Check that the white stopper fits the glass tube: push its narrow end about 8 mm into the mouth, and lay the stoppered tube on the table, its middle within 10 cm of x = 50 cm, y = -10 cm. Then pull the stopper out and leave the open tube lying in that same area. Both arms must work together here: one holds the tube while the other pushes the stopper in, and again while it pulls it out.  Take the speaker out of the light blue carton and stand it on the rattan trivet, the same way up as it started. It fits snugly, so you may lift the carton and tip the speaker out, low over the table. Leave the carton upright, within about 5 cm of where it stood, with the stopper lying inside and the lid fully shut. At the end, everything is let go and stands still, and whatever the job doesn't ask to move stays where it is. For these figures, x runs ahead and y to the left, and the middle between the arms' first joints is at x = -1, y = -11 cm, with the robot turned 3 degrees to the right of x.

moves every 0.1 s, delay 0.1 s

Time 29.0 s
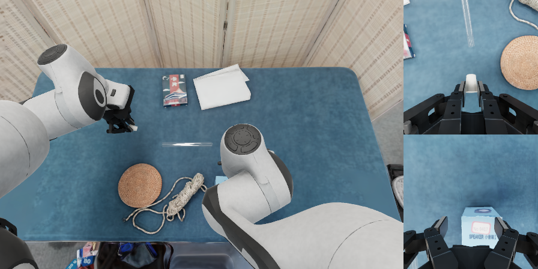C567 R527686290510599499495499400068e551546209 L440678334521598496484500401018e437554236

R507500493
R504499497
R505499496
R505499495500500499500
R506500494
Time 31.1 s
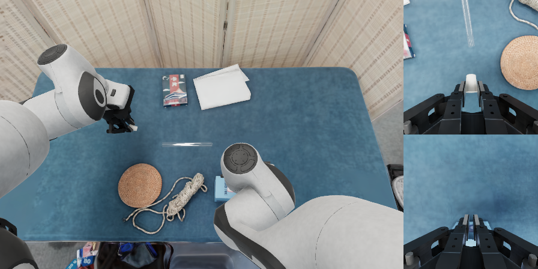C567 R531697286516599500494501400008e551548216 L440678334521598496484500401018e437554236

R496498501
R497496500
R496490500
R495485500
R495483499
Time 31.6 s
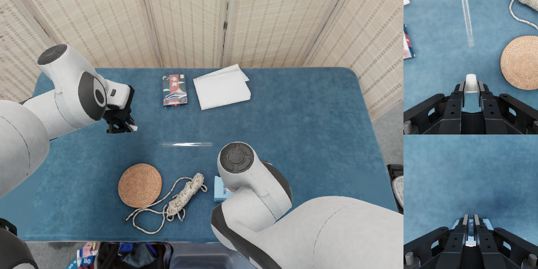C567 R529695286516599500494501400008e551548215 L440678334521598496484500401018e437554236

R495485499
R495489499499500505500
R496492500500500509500
R498496499501500515500
R498499498502500519500
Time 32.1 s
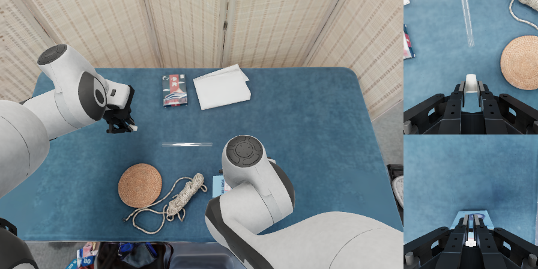C567 R527689287508600500494500400008e551546208 L440678334521598496484500401018e437554236

R496499498502500521500
R495497499502500521500
R493496500502500521500
R494496499502500521500
R494495500502499520500
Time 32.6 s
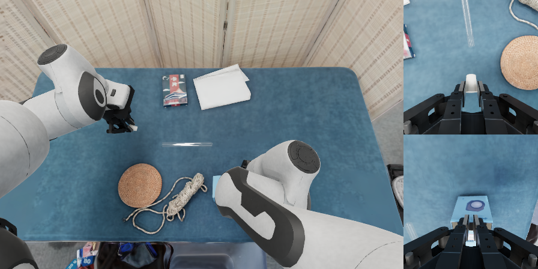C567 R526688286472596502494501400008e553546205 L440678334521598496484500401018e437554236

R493493501502499520500
R490489502501500517500
R489486502501500513500
R485484501500500501500
R483483501500500492500
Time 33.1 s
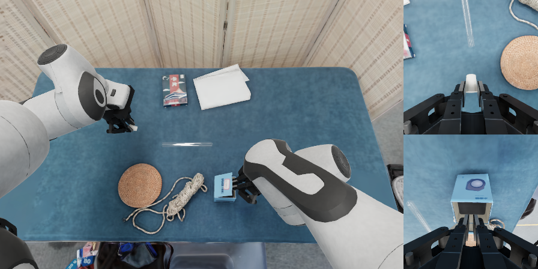C567 R522683287447585503494500400008e556545205 L440678334521598496484500401018e437554236

R482486500498500483505
R484490499498501481505
R489495500498501479510
R489495501498501480506
R489495502497501480512
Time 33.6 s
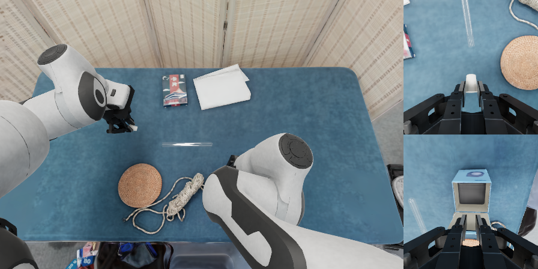C567 R514678287474597503495501400017e553545198 L440678334521598496484500401018e437554236

R490496502497501480507
R489498503498501479515
R488499503498501479510
R487500503498501480518
R488500503498501480511
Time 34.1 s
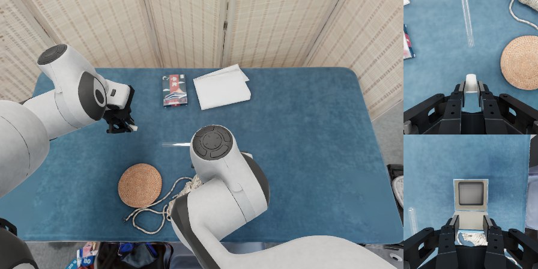C567 R508676287514599500494500400038e548546204 L440678334521598496484500401018e437554236

R488503503498500480525
R488504502498500480516
R491507503498501480537
R495509503499501480530
R497513502499501480521
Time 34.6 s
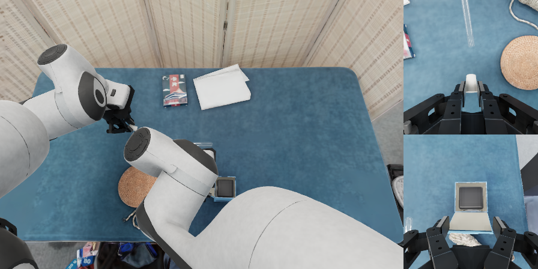C567 R504679287545589497495500400068e543550219 L440678334521598496484500401018e437554236

R498514502499501481513
R499509502499501488500
R499506503499500491500
R500504501500500492500
R498508499500500491500
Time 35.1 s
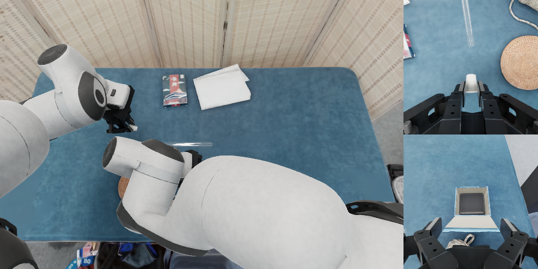C567 R504684288565576496494500400085e536559234 L440678334521598496484500401018e437554236

R497509501500500492500
R500504502500501493500
R498504502500501494500
R498506500499500493500
R499505500499500495500
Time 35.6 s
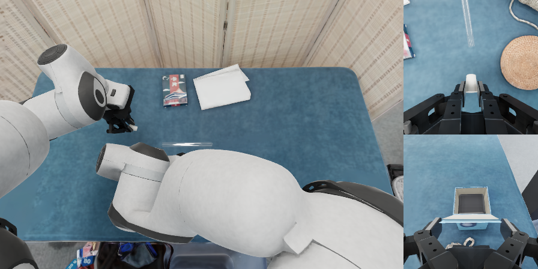C567 R503687287575566496494500400085e530565240 L440678334521598496484500401018e437554236

R499502501
R500498502
hold
hold
hold
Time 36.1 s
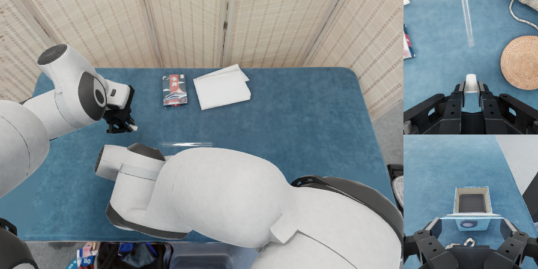C567 R503688288577564495494500400085e528568242 L440678334521598496484500401018e437554236

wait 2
R502504499
R505508499501499499500
R511518498
R515524498500498500500
R518526498
R516522500500498501500
R509513500
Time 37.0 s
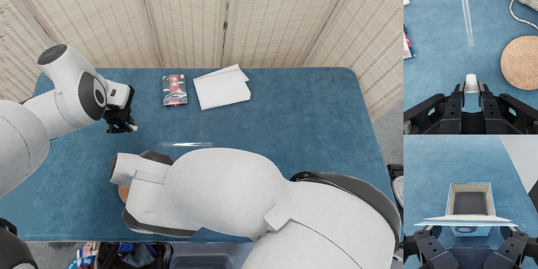C567 R510699287577564497496500400085e529569244 L440678334521598496484500401018e437554236

R507510500
R508510500
R509511500
R507509500
R504505501
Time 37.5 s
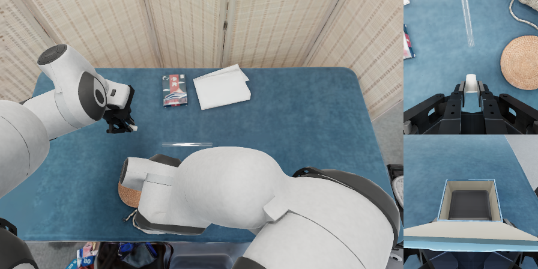C567 R514703286577564497497500400085e529571245 L440678334521598496484500401018e437554236

R502503501501500500460
R502503500501500500460
R500501501500499500460
R500501501500499500460
R500501501500500500460
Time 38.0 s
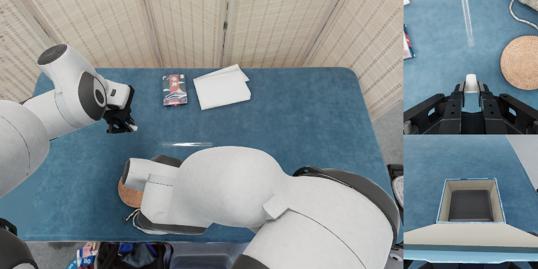C567 R514704286577564498497500400067e529571246 L440678334521598496484500401018e437554236

R500501501500500500460
R500501501500500500460
R500501501
R500500501
R500500500
R500500500
R501497500500500501490
R501494500500500502490
R501490500500500503490
R502488498500500503490
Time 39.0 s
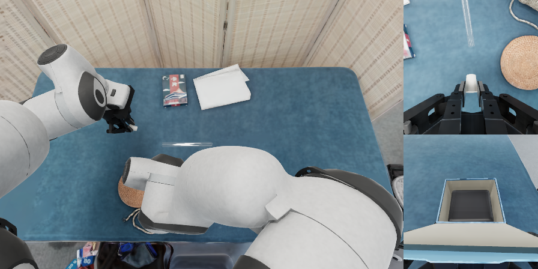C567 R515703287576565498497500400066e530570245 L440678334521598496484500401018e437554236

R501491496
R501496496
R500498497
R500498498
R500497498
